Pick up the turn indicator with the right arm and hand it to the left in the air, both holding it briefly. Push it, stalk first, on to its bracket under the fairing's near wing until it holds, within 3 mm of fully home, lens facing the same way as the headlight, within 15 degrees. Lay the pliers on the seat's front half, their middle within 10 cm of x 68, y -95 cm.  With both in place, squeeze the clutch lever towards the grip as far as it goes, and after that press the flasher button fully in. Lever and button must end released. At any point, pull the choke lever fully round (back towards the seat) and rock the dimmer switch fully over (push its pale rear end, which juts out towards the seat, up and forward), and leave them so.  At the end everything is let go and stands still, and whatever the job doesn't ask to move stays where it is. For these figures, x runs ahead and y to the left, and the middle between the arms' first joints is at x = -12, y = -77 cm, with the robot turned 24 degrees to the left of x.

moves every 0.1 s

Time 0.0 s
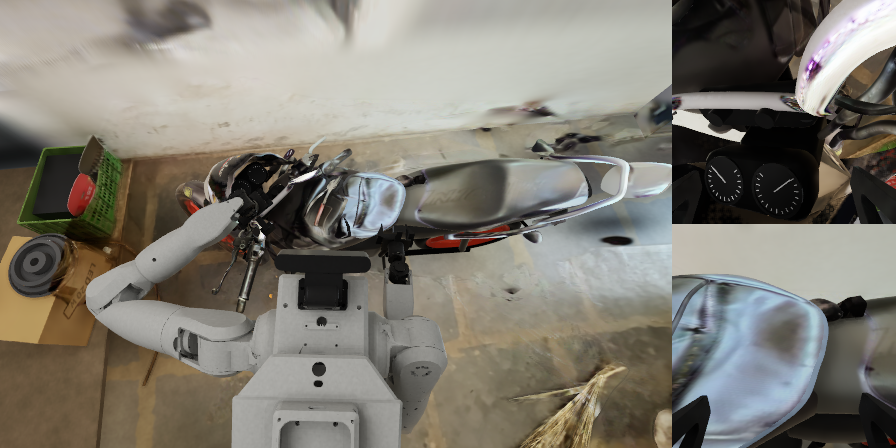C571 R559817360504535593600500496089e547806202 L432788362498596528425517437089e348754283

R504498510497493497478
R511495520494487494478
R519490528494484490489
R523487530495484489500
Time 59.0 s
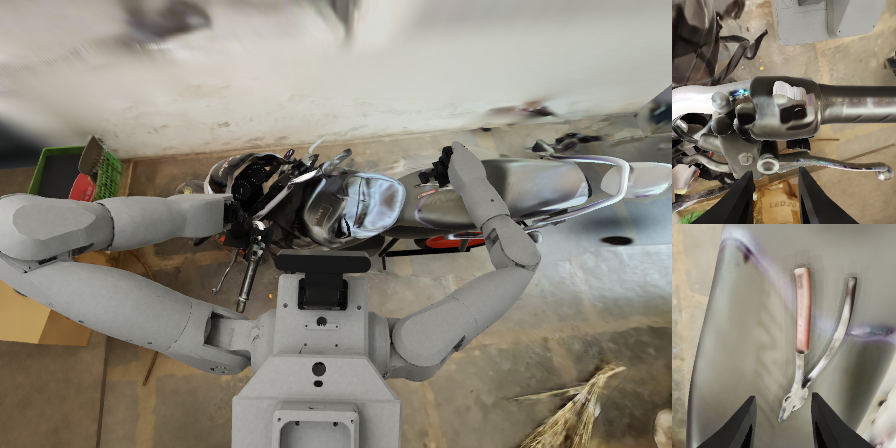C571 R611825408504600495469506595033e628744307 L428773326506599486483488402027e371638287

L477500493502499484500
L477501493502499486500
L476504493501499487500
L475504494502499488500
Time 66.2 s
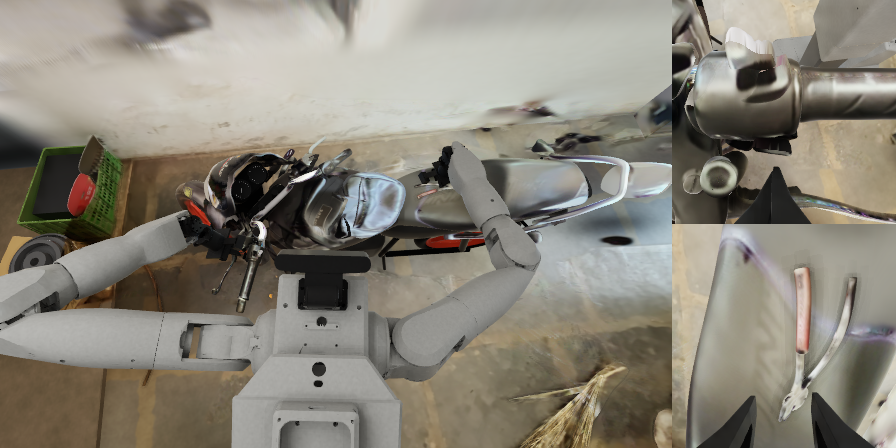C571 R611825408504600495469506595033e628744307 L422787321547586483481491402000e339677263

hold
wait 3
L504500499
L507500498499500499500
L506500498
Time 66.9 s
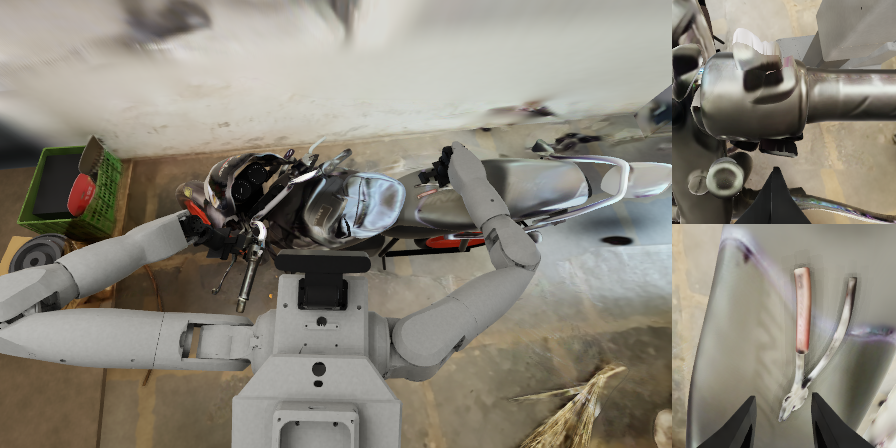C571 R611825408504600495469506595033e628744307 L422787322548587484482492402000e339678263

L507500497
L508500497
L510499498
L510500497
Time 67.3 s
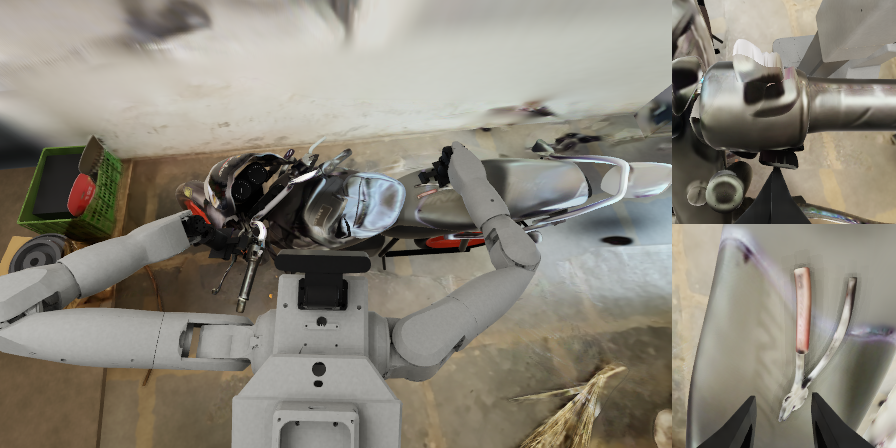C571 R611825408504600495469506595033e628744307 L424787322546587484482491402000e338679263

L510500496
L509499496
L507499496
L507499496
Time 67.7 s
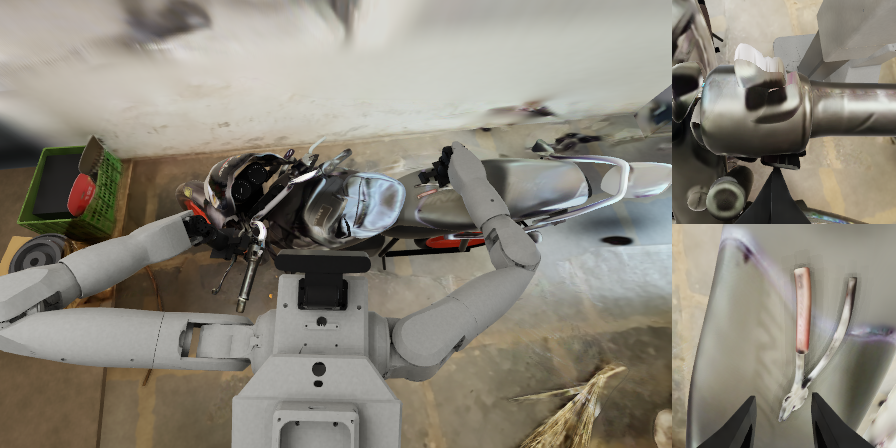C571 R611825408504600495469506595033e628744307 L424788322546587484483491402000e338679263

L507498496
L507498496
L507498496
L507498496
L507498496
L495496497500501498535
L483493498500501498535
L479479495498501499528
L482465500500500501508
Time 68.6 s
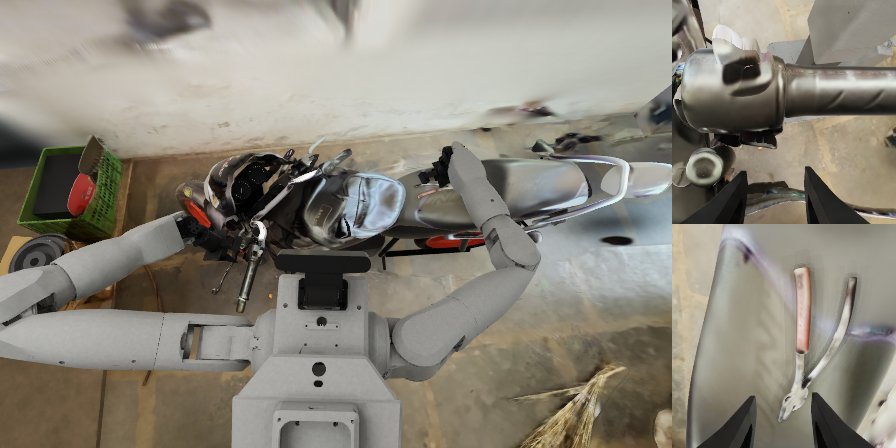C571 R611825408504600495469506595033e628744307 L420784320549585482482489402034e341672260

L489453505502500504500
L495447505503500507500
L501449503502501508500e516469477
L500452503502501508500e513476478
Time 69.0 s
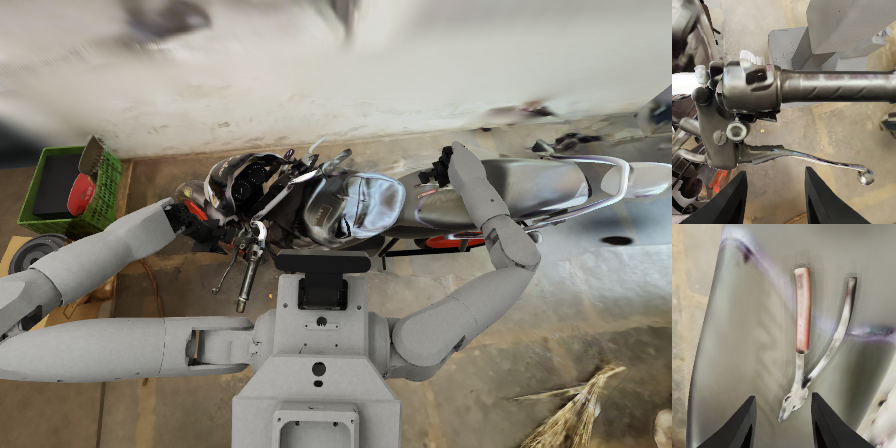C571 R611825408504600495469506595033e628744307 L417765322541590483482490402034e347658253

L501472503502500504500
L500490500
hold
L501501498
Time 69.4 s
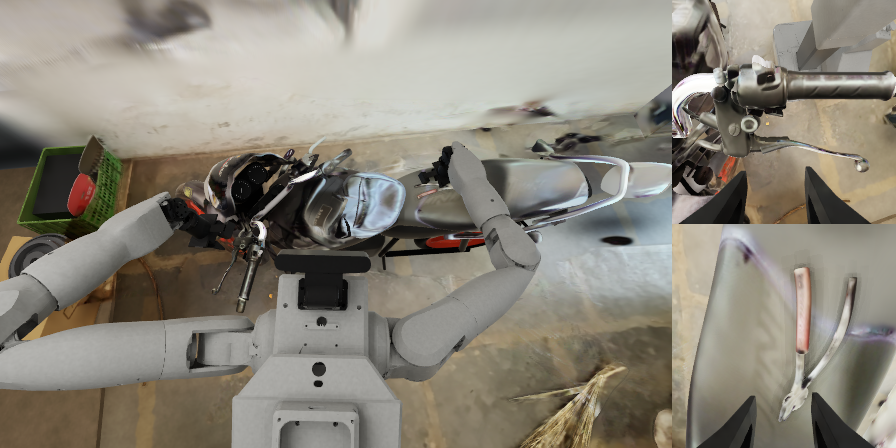C571 R611825408504600495469506595033e628744307 L417759323539591486482492402034e348655250

L501500498
L501500498
hold
hold
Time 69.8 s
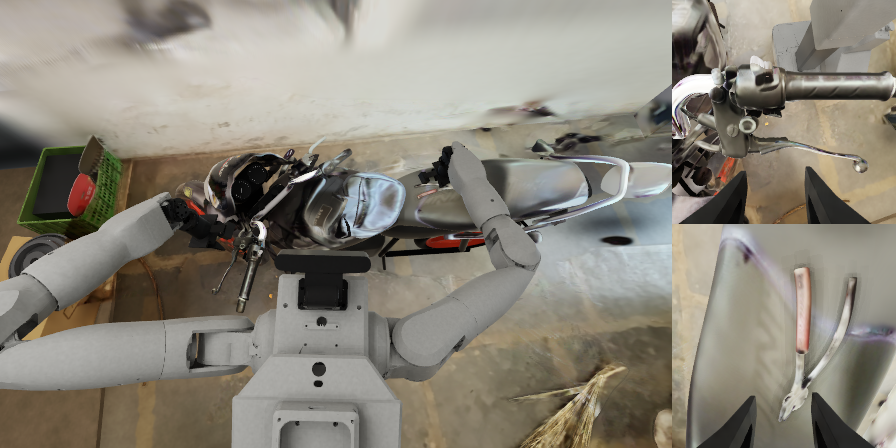C571 R611825408504600495469506595033e628744307 L417759323538591485482492402034e348655250

hold
hold
hold
hold
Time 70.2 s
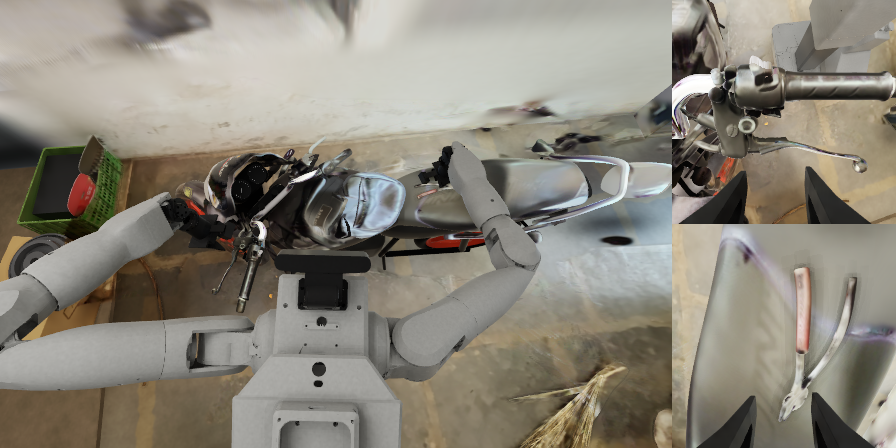C571 R611825408504600495469506595033e628744307 L417760323538591485482492402034e348655250

hold
hold
hold
hold
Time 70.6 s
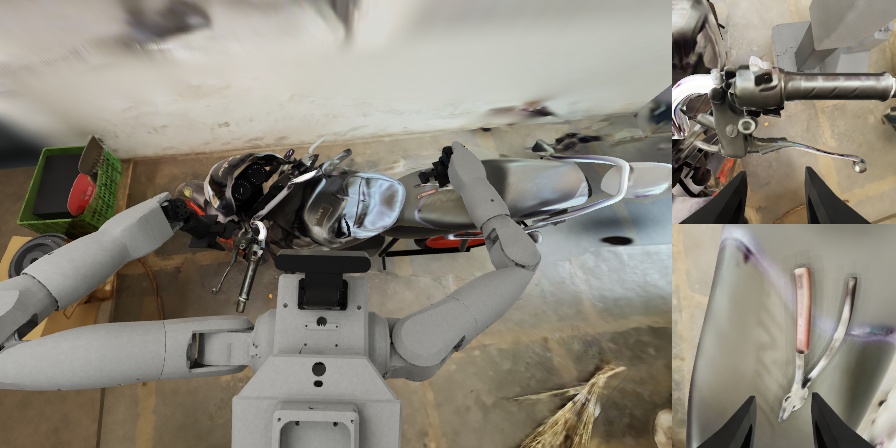C571 R611825408504600495469506595033e628744307 L417759323539591485482492402034e348655250

done
